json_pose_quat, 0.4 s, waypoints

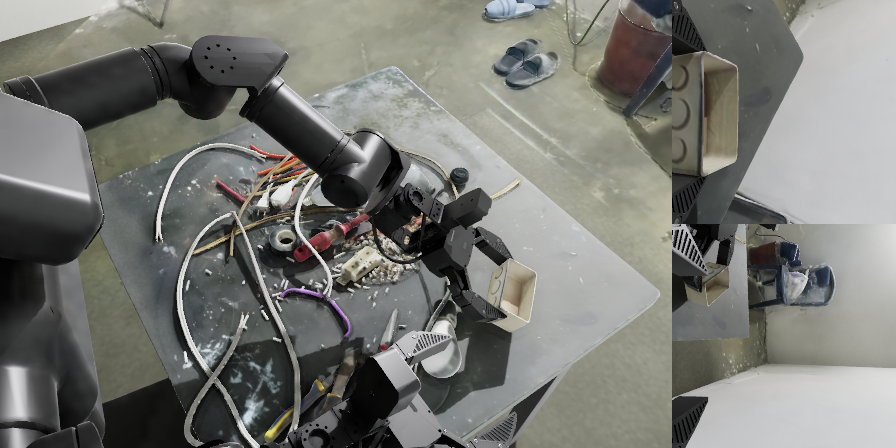R 476 -225 232, 94 16 -29, 16 -99 -2, 108. L 666 -67 56, 61 -55 -58, -67 -74 0, 102. Camera 183 -428 897, 26 57 -78, 92 -40 1
{"right": {"position": [0.476, -0.225, 0.232], "rotation": [0.054, -0.800, -0.059, -0.594], "gripper": 0.108}, "left": {"position": [0.666, -0.067, 0.056], "rotation": [0.164, 0.829, -0.318, 0.430], "gripper": 0.102}}

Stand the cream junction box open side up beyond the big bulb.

{"left": {"position": [0.666, -0.067, 0.053], "gripper": 0.100}}
